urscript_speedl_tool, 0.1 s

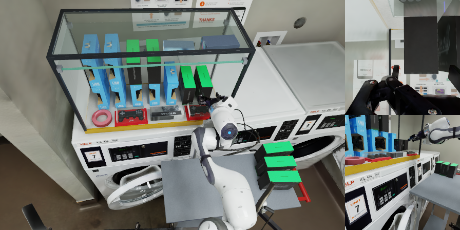R 252 847 750, -5 40 92, -100 0 -6, 74. Camera 1028, 5 81 58, 100 -7 0

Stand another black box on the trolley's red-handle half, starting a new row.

speedl(in_tool([-0.001, 0.004, 0.025, 0.00, 0.00, 0.00]), a=5)
rq_move(40)
